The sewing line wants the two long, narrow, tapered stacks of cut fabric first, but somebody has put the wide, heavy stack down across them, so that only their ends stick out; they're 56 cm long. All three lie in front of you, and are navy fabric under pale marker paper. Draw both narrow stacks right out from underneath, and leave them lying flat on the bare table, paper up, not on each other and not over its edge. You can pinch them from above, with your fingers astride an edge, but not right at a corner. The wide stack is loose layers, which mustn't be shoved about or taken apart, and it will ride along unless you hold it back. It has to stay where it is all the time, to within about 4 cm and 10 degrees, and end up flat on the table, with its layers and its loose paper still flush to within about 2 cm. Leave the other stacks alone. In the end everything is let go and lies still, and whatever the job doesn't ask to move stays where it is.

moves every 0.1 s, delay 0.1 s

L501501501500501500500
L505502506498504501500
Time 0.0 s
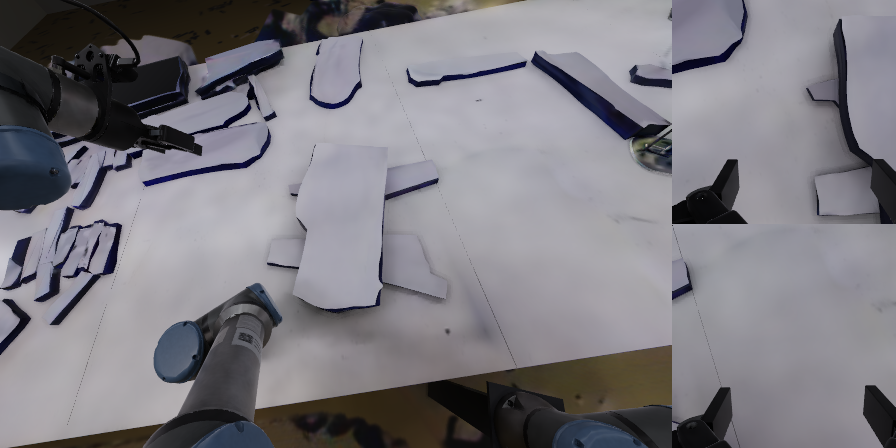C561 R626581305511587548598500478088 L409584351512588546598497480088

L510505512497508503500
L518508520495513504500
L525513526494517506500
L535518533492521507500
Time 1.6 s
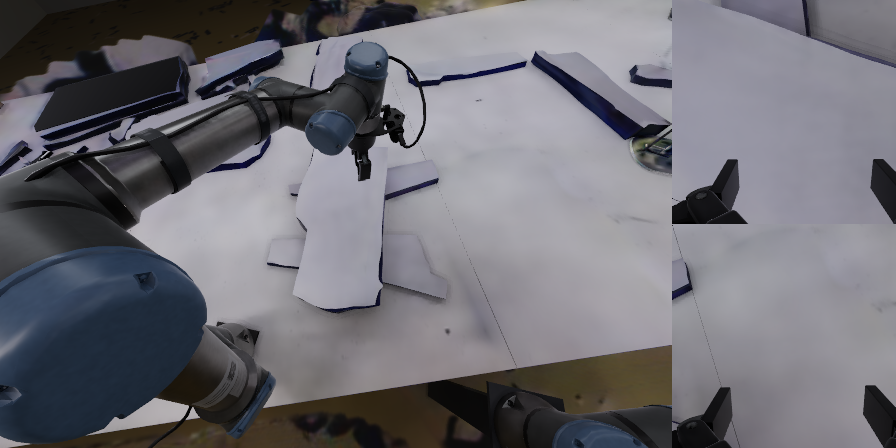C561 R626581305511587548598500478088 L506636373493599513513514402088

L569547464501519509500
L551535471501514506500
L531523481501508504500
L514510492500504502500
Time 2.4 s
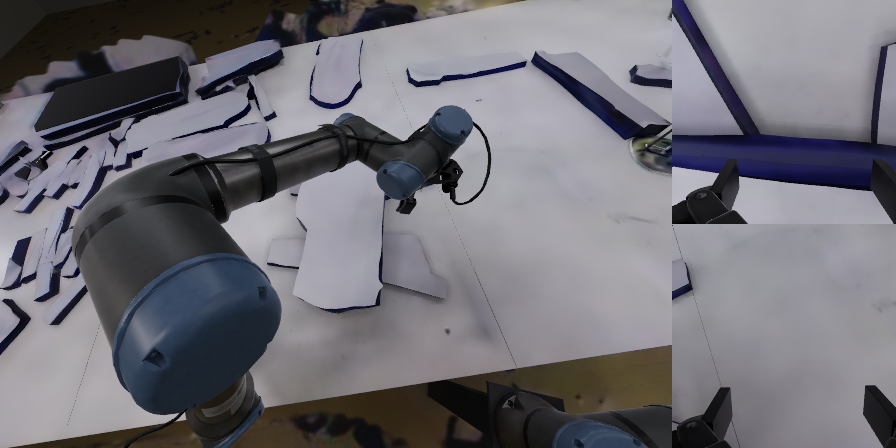C561 R626581305511587548598500478088 L532654360485597516488514402088

R499500503
R496499510499499501500
R491499523497497501500
R486499536495496502500
R481501549493494503500
R477505560492494504500
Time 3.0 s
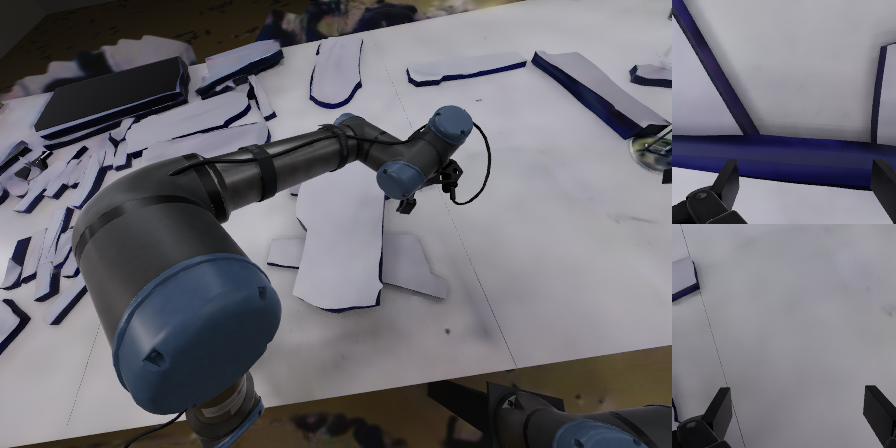C561 R623581313507589545598501482088 L532654360485597516488514402088

R473510570491492504500
R471518577491492504500
R468527584490491505500
R466538589489491506500
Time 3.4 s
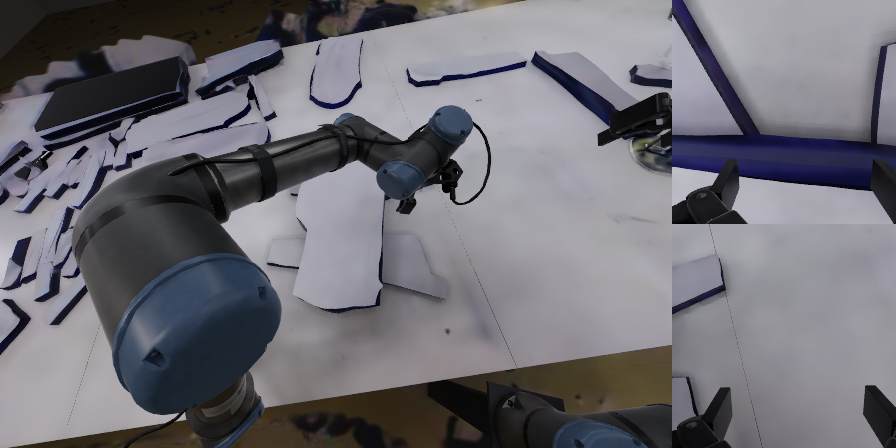C561 R613585338499594535599505491088 L532654360485597516488514402088

R464548591489491507500
R463558590489492507500
R464567586489492507500
R465575581489492507500
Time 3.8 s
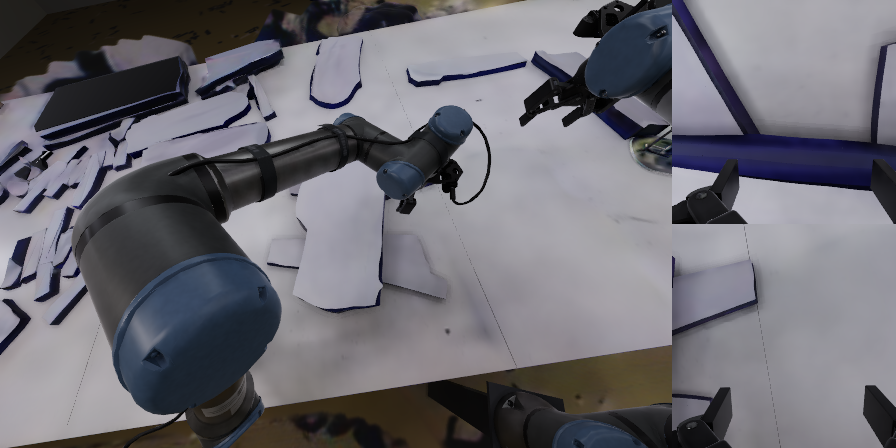C561 R600602370488597521599512500088 L532654360485597516488514402088

R467581574490492507500
R469584566491493507500
R471584556492494507500
R475579546492495506500
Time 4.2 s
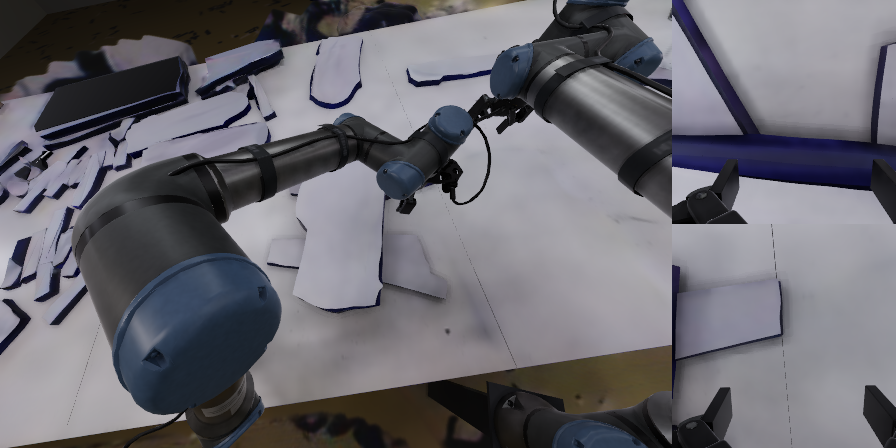C561 R588631396478597508597521507088 L532654360485597516488514402088

R478572536493496505500
R483561528494497504500
R487548519496497504500
R492530512498498502500
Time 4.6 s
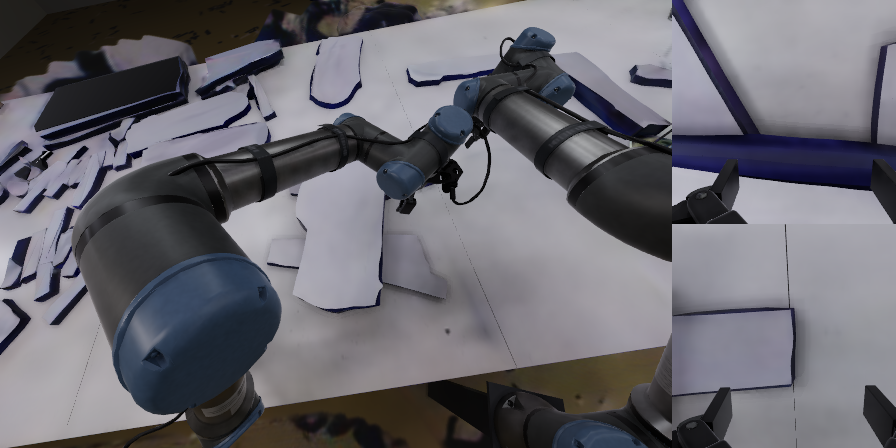C561 R581655409472596498596528510088 L532654360485597516488514402088

R497514504
R499503501
R500501500
hold
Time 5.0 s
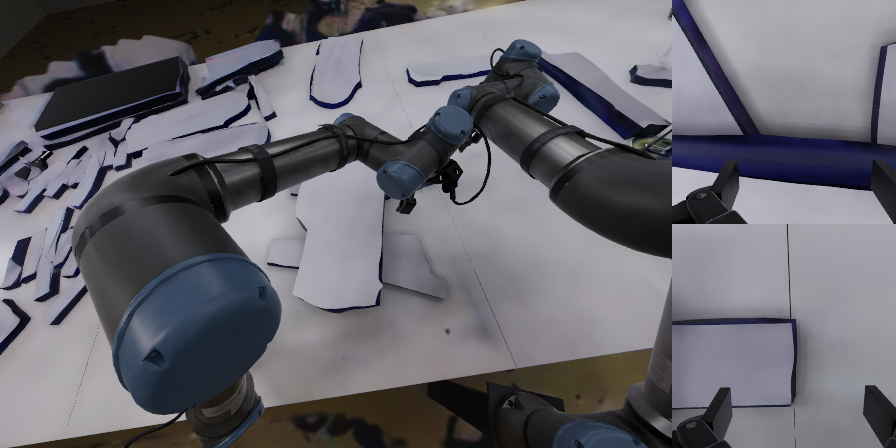C561 R580661411471596497595529511088 L532654360485597516488514402088

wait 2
R498505499500500500460 L499505499500500500460
R496510498500501500460 L498511498500500500460
R495515497500501500460 L496516496500500500460
R495515497500501500466 L495517496500500500460
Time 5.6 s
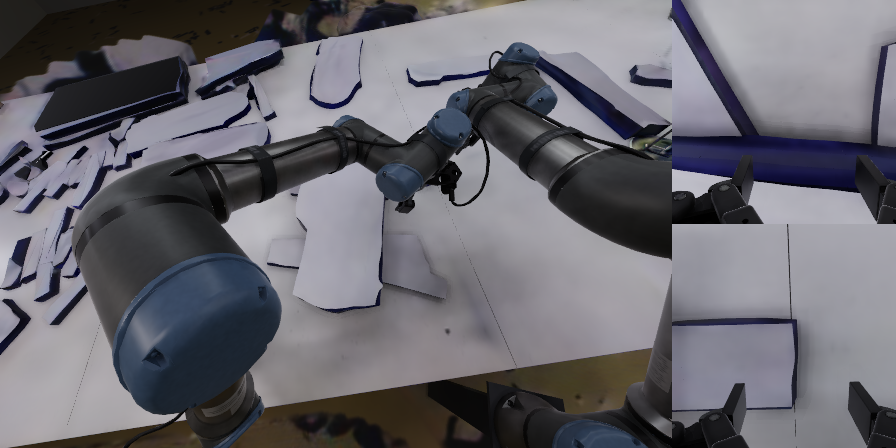C561 R579663410471596497595529510064 L532656360485597516488515402063

R495515497500500500481 L496517497500500500460
R495515497499500500490 L496517498500500500460
R495516497 L497517499500500500470
R495515497 L497518499500500500485
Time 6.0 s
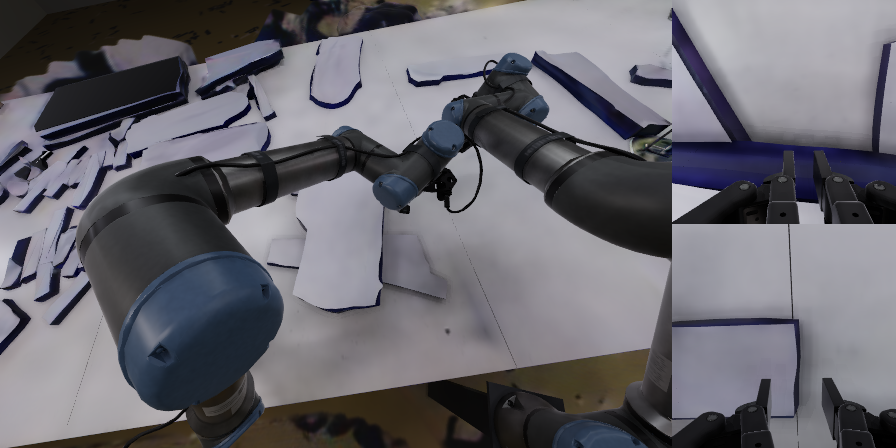C561 R577668409471596497595529510037 L530661359485597517488515402010

R495516496 L498517500500500500495
R495515496 L497518500
R495516497 L497517500
R495515499 L497518500
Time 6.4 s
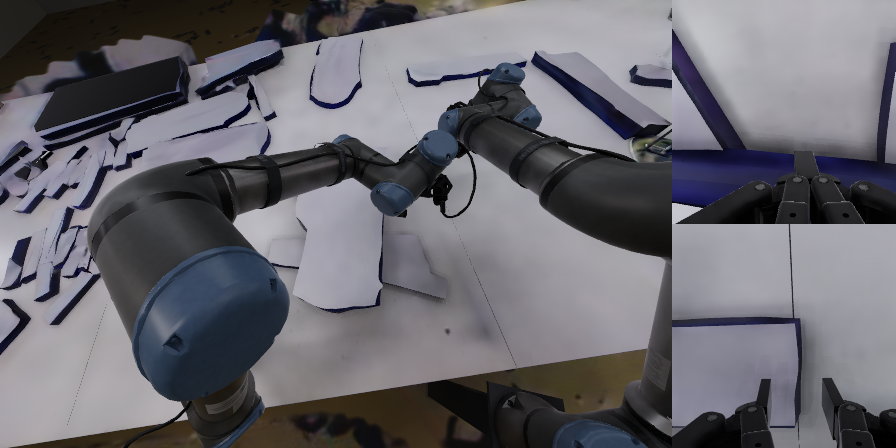C561 R576673408471596497595529510037 L529666359485597517488515402000

R495515500 L497518499
R496513500 L497518500
R496511499 L497518499
R497509499 L497517500
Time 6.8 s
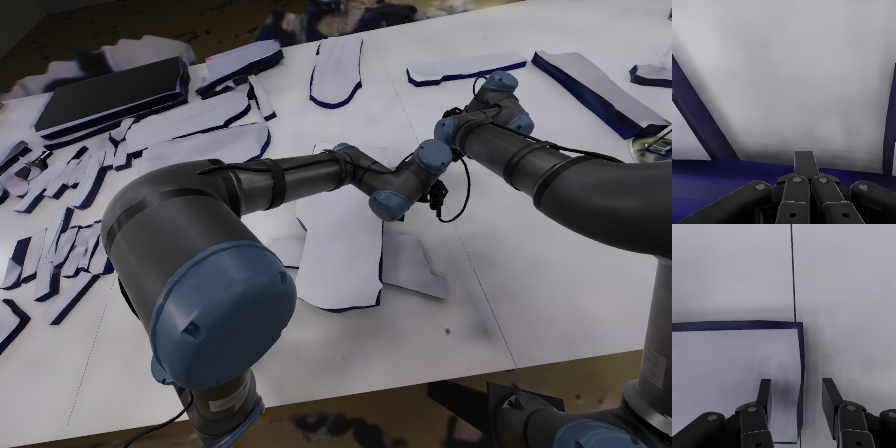C561 R574677408471596497595529510037 L529672359485597517488515402000

R498506499 L498512499
R499504500500500500463 L497511500
R499503500500500500463 L496510500
R499504500500500500464 L495512500
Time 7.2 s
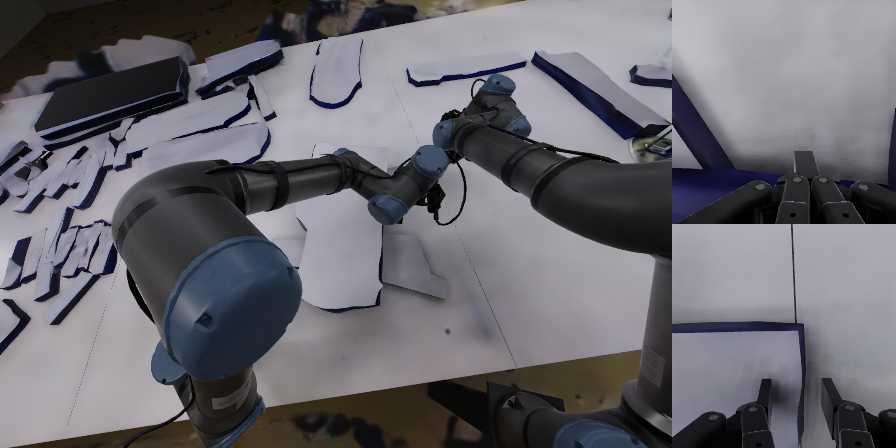C561 R574679408471596497595529510029 L528676359485597517488515402000

R500503499500500500480 L495510500
R501503499500501500491 L496510499
R501502499500501500491 L496509499
R501501500500500500491 L497509499
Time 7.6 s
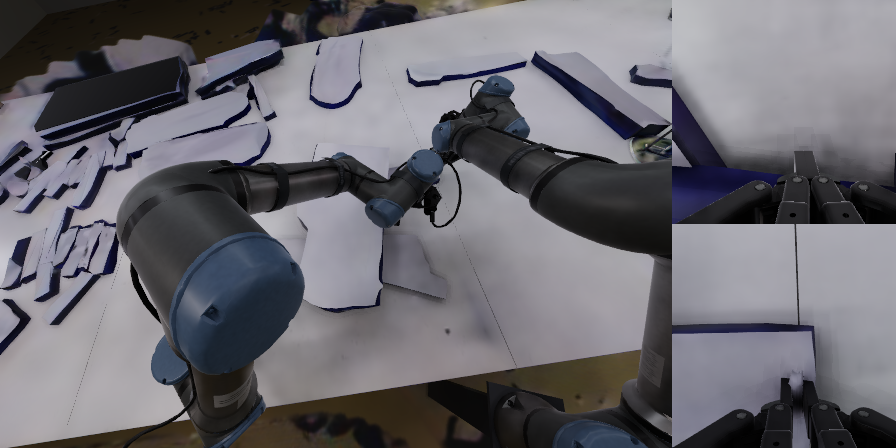C561 R573679408471596497595530510010 L526679359485597517488515402000

L497508500
L498506500
R503500500 L498503500
R505500500 L499502499
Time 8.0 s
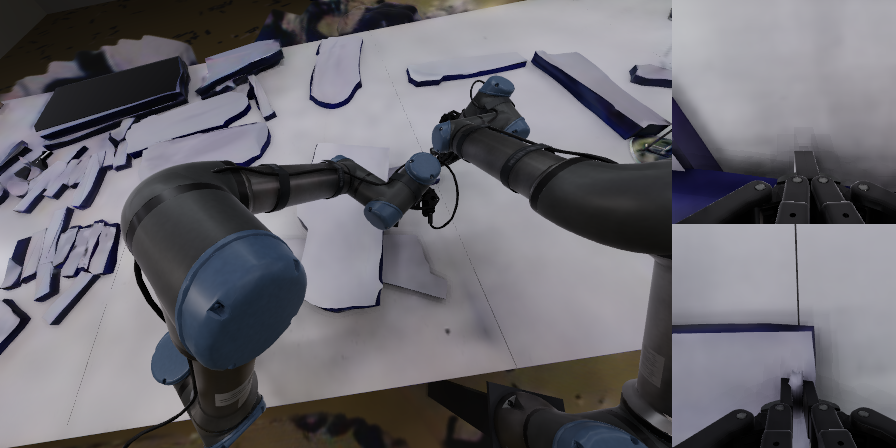C561 R573679408470595497595530510010 L526681359485597517488515402000

R506500500 L499502499
R507500501
R506500501
R506500501
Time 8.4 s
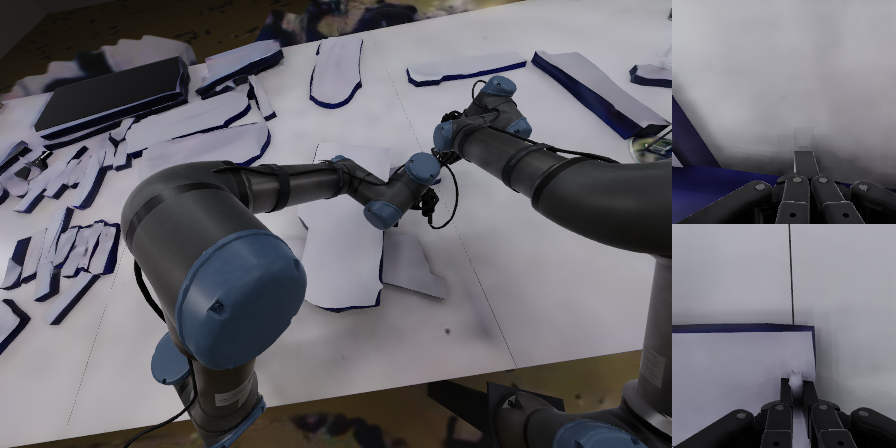C561 R574679408470595497595530510010 L525681359485597517488515402000

R505500501
R505500501
R505500501
R505501501
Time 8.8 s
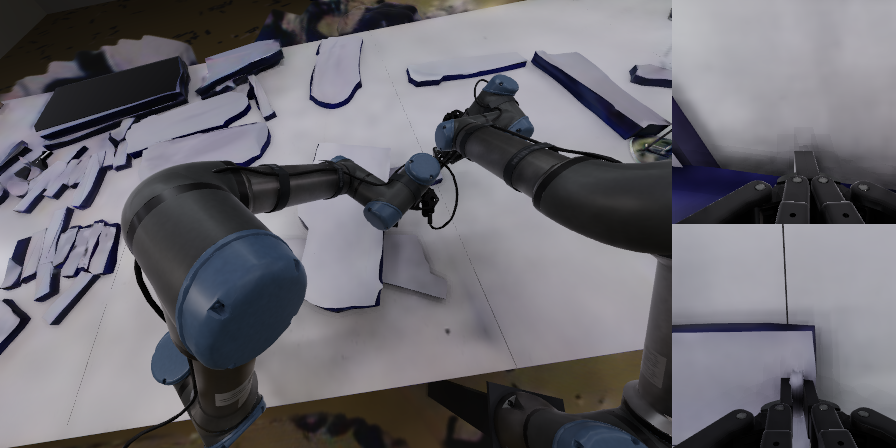C561 R576679408470595497595530510010 L525681359485597517488515402000

R505501501
R505501501
R505500501
R505500501
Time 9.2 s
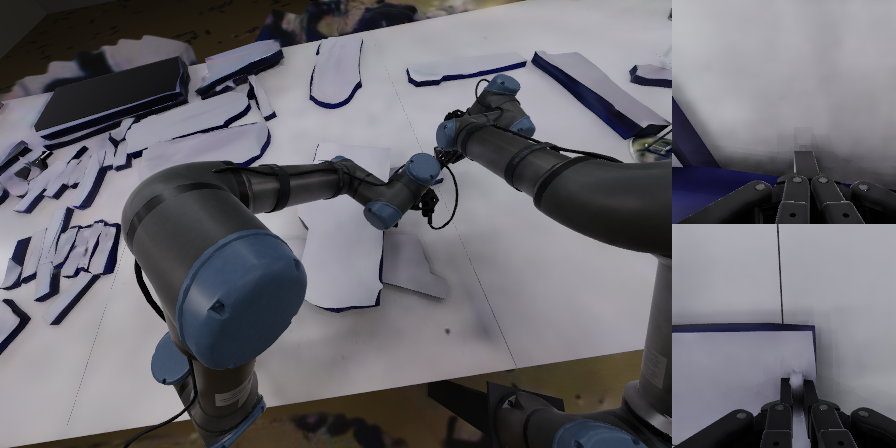C561 R577679408470595497595530510010 L525681359485597517488515402000

R505501501
R505501501
R504501501
R504500500
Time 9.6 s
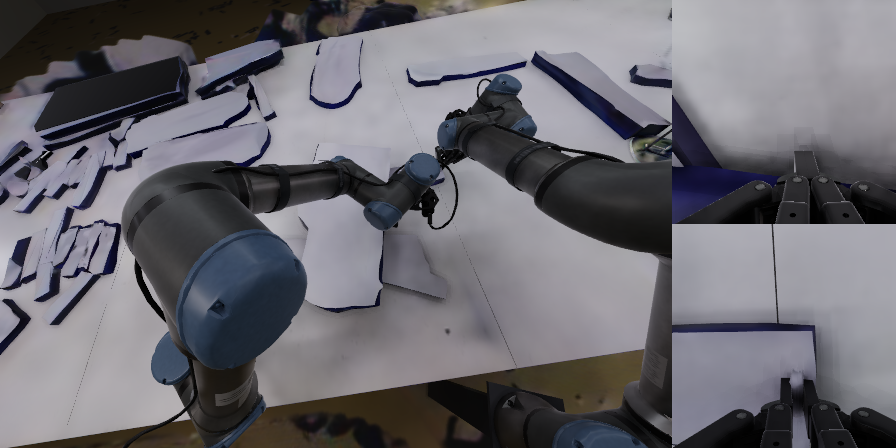C561 R578679408470595497595530510010 L525681359485597517488515402000

R503501500
R502501500
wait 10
R508500501
R514500502
R519500502
R519501503
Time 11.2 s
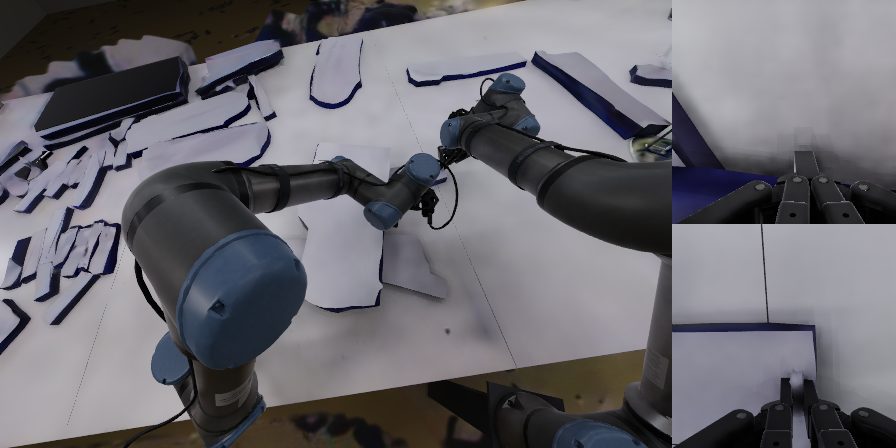C561 R580679409470595497595530510010 L525681359485597517488515402000

R518501503
R519501503
R519501502
R516501502
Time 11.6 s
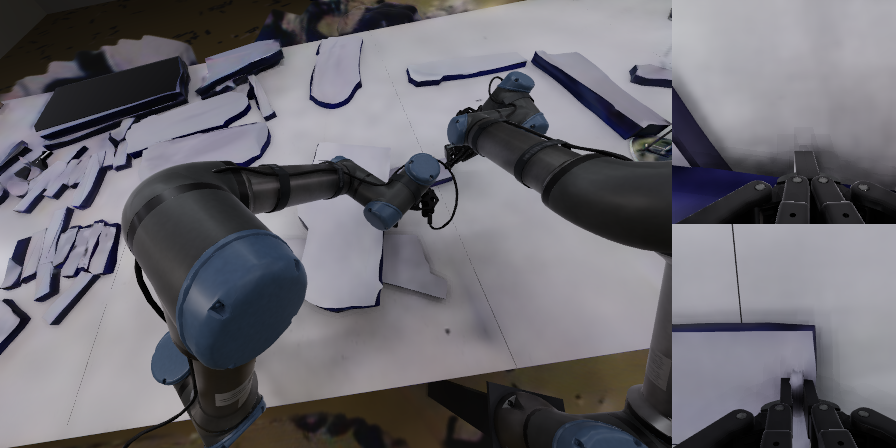C561 R586679409470595497595530510010 L525681359485597517488515402000

R515501502
R516501502
R519501501
R519501501
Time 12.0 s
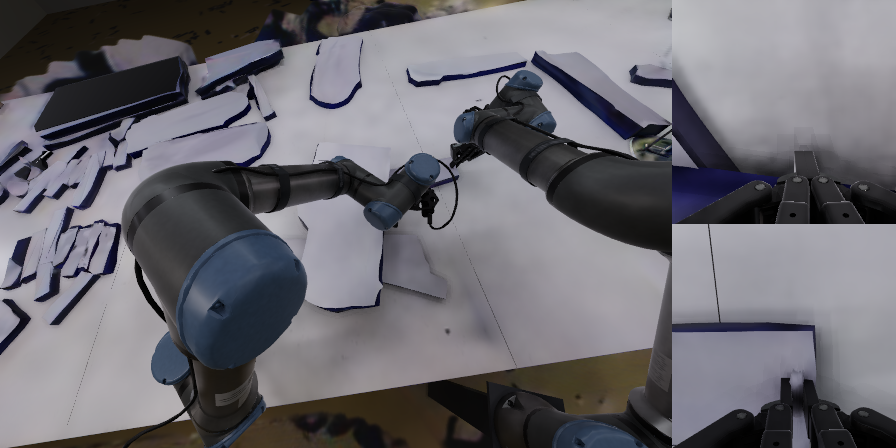C561 R591679410470595497595530510010 L525681359485597517488515402000

R519501501500501500491
R519501502
R519501502
R519501502
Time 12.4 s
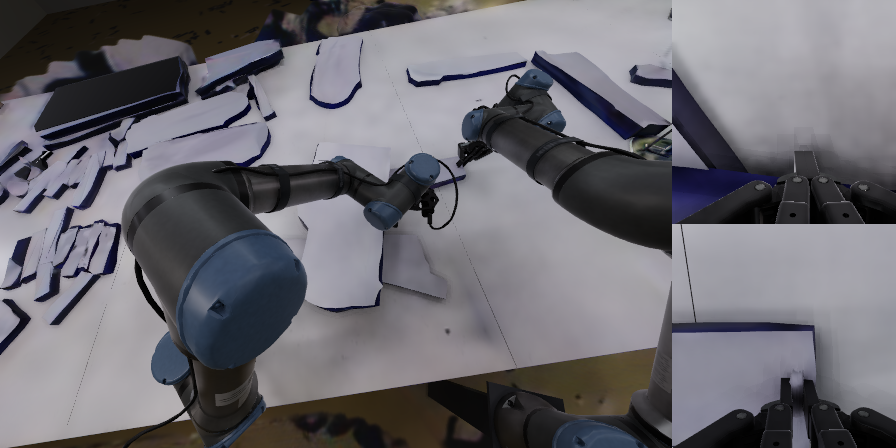C561 R598679410470595497595530509010 L525681359485597517488515402000

R515501501
R515501500
R515500500
R519500500500501499491
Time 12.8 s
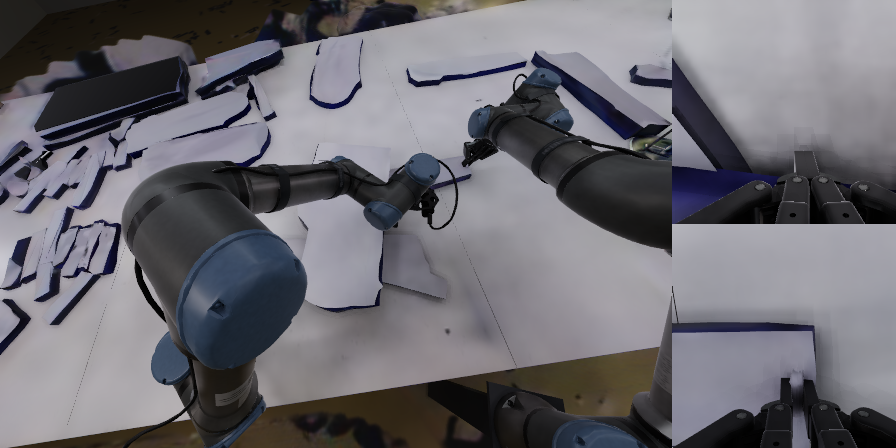C561 R602679411470595497595530509010 L525681359485597517488515402000

R519501500
R519501500
R519501500
R519501500
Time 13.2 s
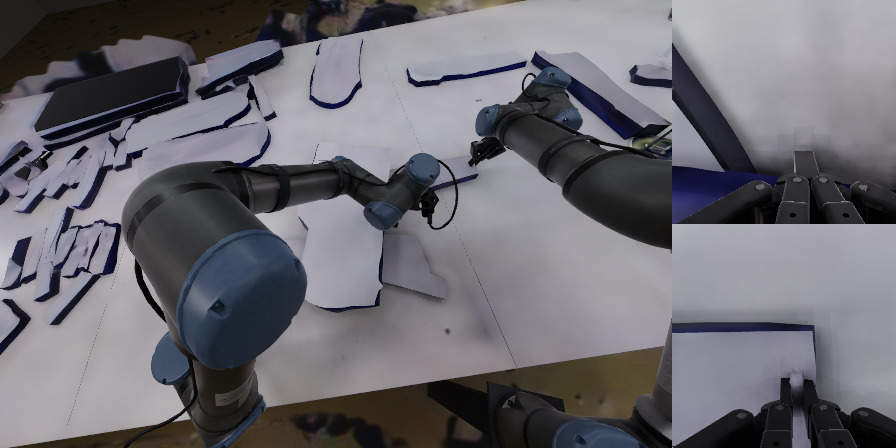C561 R608679411471596498595530508010 L525681359485597517488515402000

R516501499500501500491
R516501499
R516501498
R518501498
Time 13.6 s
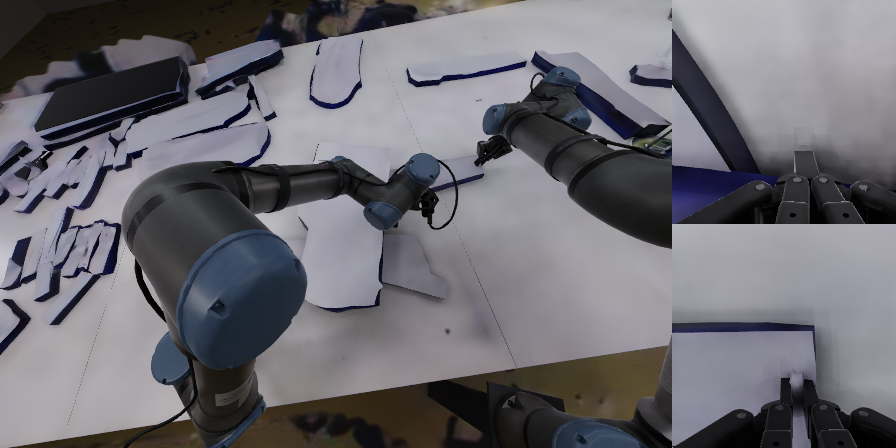C561 R614679410470595498595530507010 L525681359485597517488515402000

R519501498500501500491
R519501499
R519500499
R518501499500501500491
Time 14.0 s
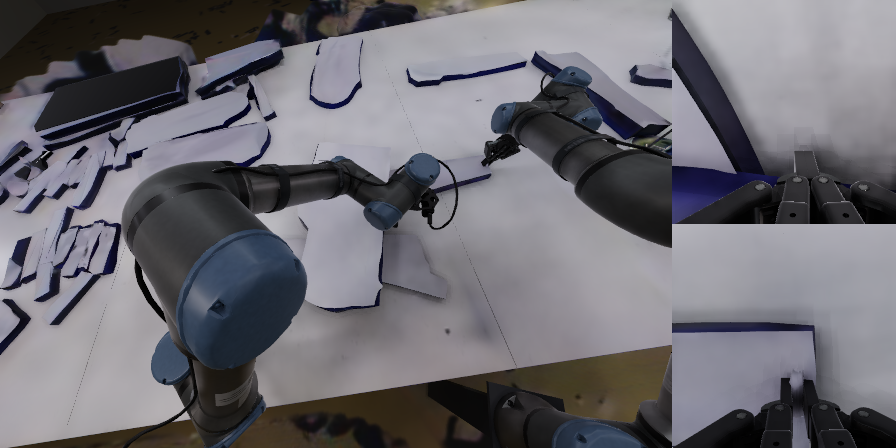C561 R620679410470595498595530506010 L525681359485597517488515402000

R515501498
R515501498
R516500497500501499491
R519500497
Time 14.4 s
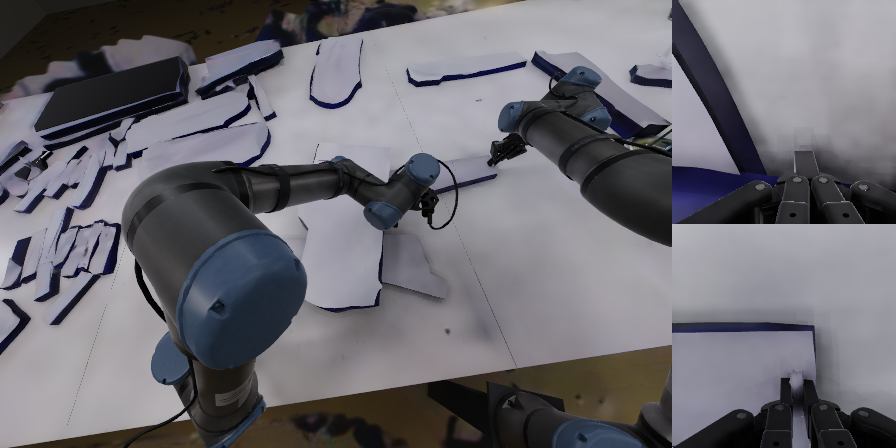C561 R625679409470595498595530505010 L525681359485597517488515402000

R519501497500502499491
R519500497
R518501497
R518501497500501500491
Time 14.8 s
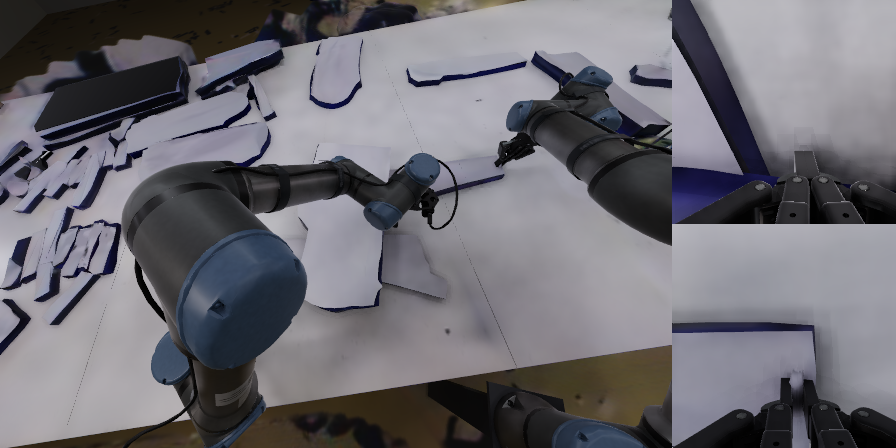C561 R631679408470596499595530503010 L525681359485597517488515402000

R518501496
R515501497
R514501497500501500491
R515500497
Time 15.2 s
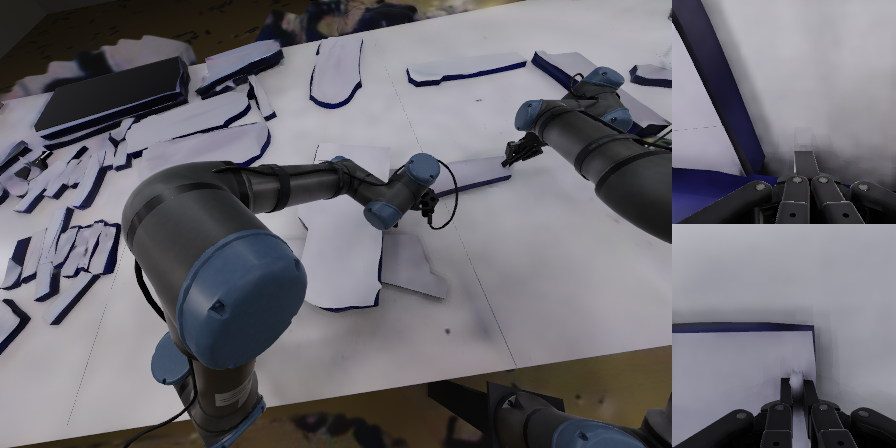C561 R636679407470595499595530502010 L525681359485597517488515402000

R518500495500502500491
R518500495
R517501495500502500491
R517501495
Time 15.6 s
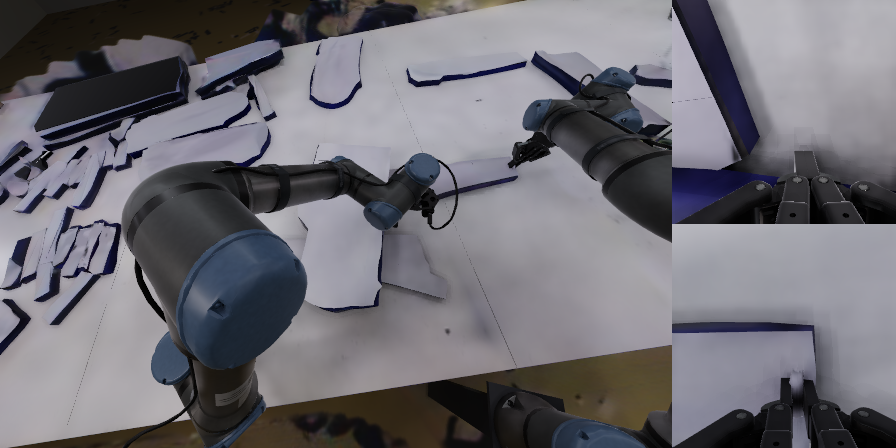C561 R642679405470595500595530501010 L525681359485597517488515402000

R518501495500502500491
R515501496
R515501496
R515501496500501500491
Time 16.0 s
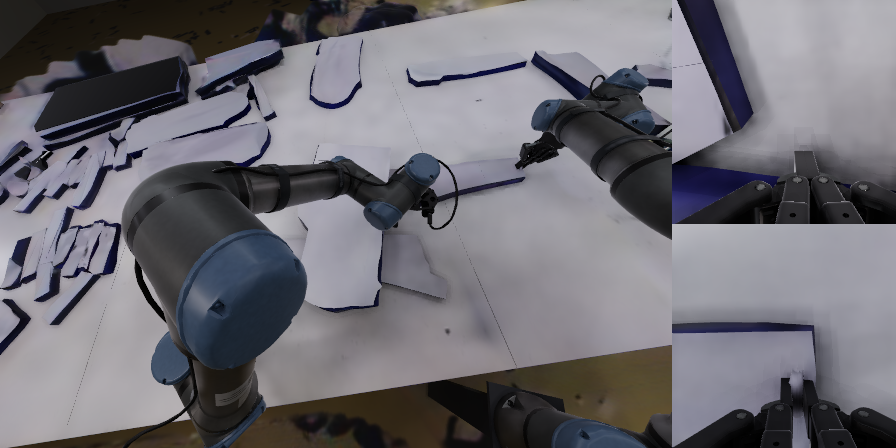C561 R647679404470595500595530499010 L525681359485597517488515402000

R518500495
R517500495500502499491
R517501496
R517501495500502499491
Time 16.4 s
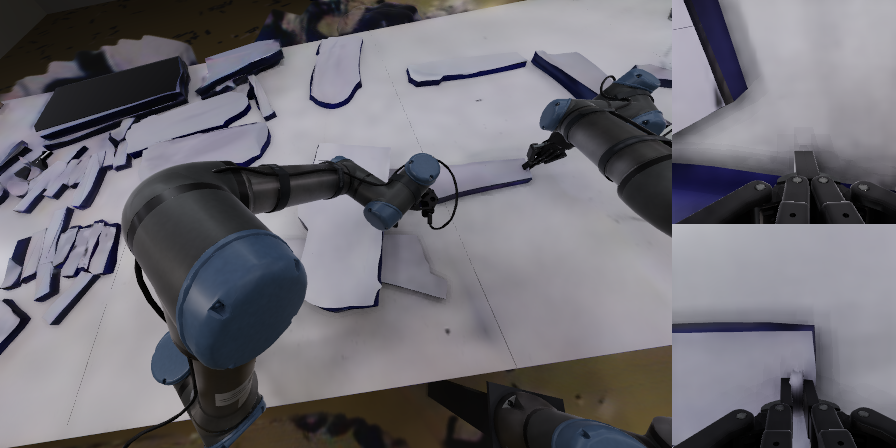C561 R652679402470595501595530497010 L525681359485597517488515402000

R518500495
R515500496
R515500496500501500491
R516501496
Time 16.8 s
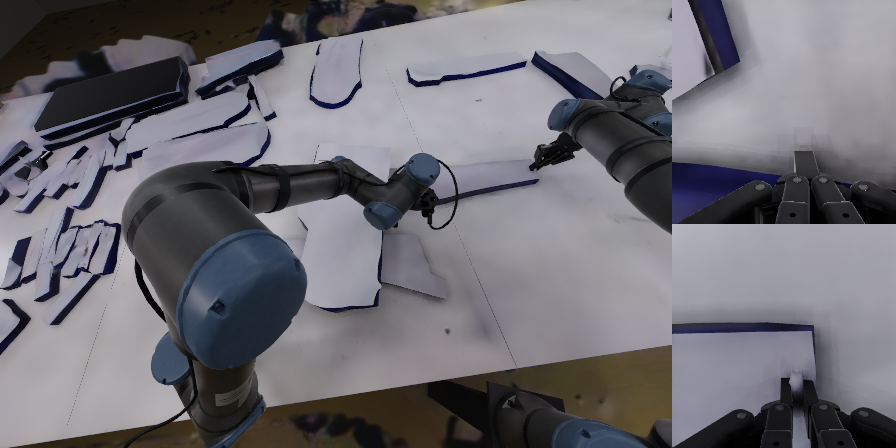C561 R658679401471596501595529496010 L525681359485597517488515402000

R517501495
R517501495500501500491
R517500495
R518501495500502500491
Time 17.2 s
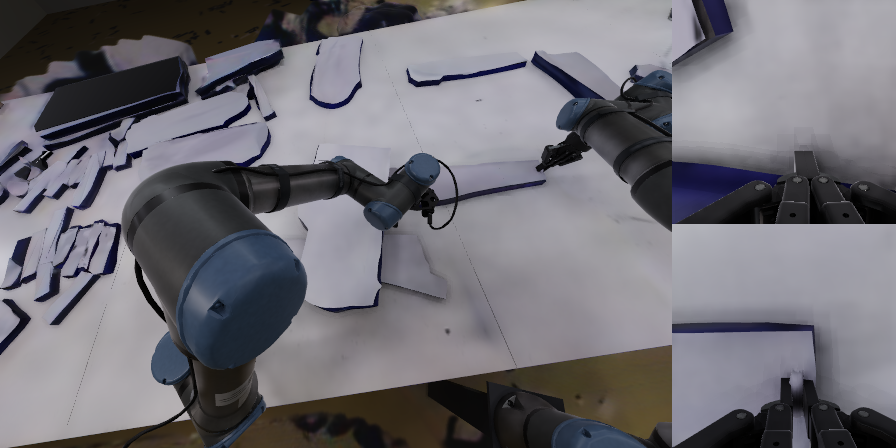C561 R663679399471596502595530494010 L525681359485597517488515402000

R517501495
R516501495
R512501496
R512501497500501500491
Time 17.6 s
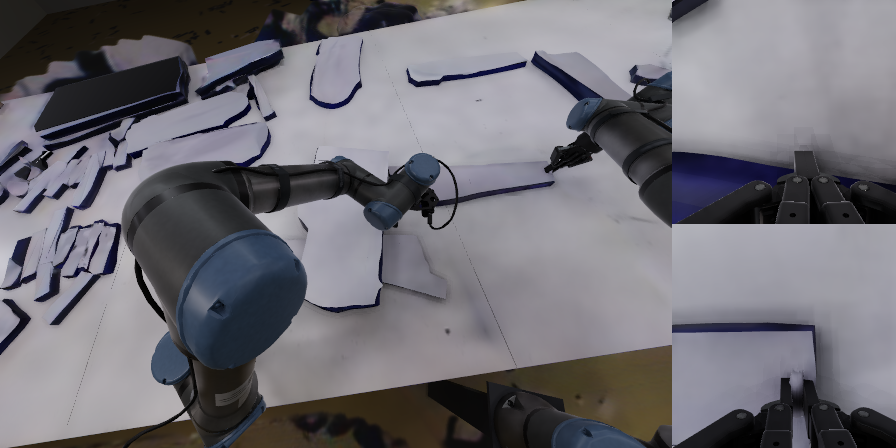C561 R669679397471596502595530493010 L525681359485597517488515402000

R513501497
R516501496
R516501495500501500491
R516501495
